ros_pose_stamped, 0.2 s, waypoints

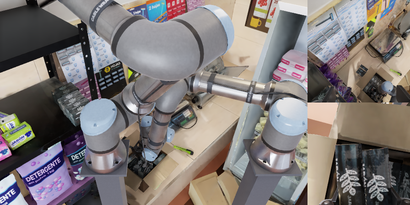R 341 189 166, -19 9 -98, 48 87 -1, 70. L 379 368 1082, 48 -1 -88, 1 -100 2, 87. Camera -580 132 1423, 76 0 -64, -1 -100 0
right_pose: {position: {x: 0.3409, y: 0.1892, z: 0.1657}, orientation: {x: -0.249, y: -0.963, z: -0.022, w: 0.103}}
right_gripper: {position: 0.0704}
left_pose: {position: {x: 0.3792, y: 0.3683, z: 1.0817}, orientation: {x: 0.969, y: 0.008, z: 0.245, w: 0.008}}
left_gripper: {position: 0.0871}

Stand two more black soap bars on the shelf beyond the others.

right_pose: {position: {x: 0.3604, y: 0.2033, z: 0.2466}, orientation: {x: -0.259, y: -0.958, z: -0.036, w: 0.119}}
right_gripper: {position: 0.0299}
